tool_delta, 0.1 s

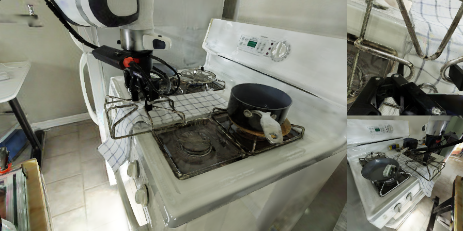R -87 280 499, 1 100 -4, -69 3 73, 69. Camera 348, 2 53 85, 100 -4 0

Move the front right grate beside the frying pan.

R492515507497498498460
